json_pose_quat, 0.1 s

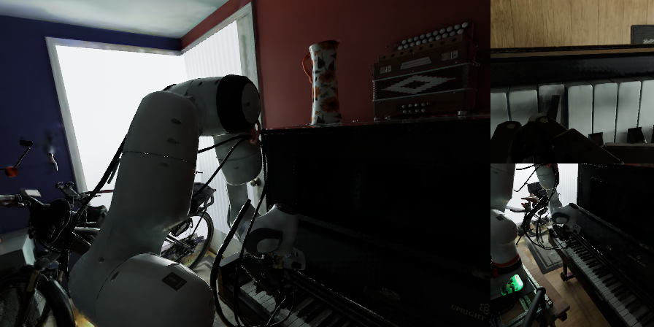R 422 130 5, -8 24 -97, 19 96 23, 88. Camera -103 -340 597, 71 68 -17, 68 -73 -10
{"arm": {"position": [0.422, 0.130, 0.005], "rotation": [0.050, -0.089, -0.988, -0.119], "gripper": 0.088}}

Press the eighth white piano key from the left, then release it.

{"arm": {"position": [0.424, 0.130, 0.000], "rotation": [0.051, -0.089, -0.988, -0.119]}}
